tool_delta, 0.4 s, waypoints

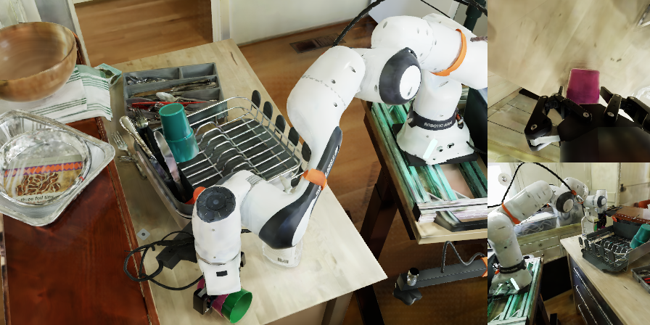R -50 1012 519, -1 100 1, 59 0 81, 84. Camera 1035, 0 74 67, 100 0 0

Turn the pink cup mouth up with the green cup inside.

R492502488499549501501
